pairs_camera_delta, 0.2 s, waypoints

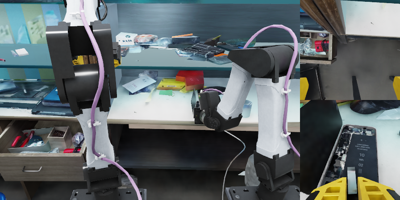R 230 57 912, 10 -7 99, 99 4 -9, 8. L -163 -116 668, 0 56 83, 100 -2 2, 93. Camera 510, 0 -88 -48

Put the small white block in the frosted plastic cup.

R: position x=+2 y=-4 z=-8 rotation rx=-3.0 ry=+0.2 rz=-1.4 grip=-4 | L: position x=+0 y=+0 z=+0
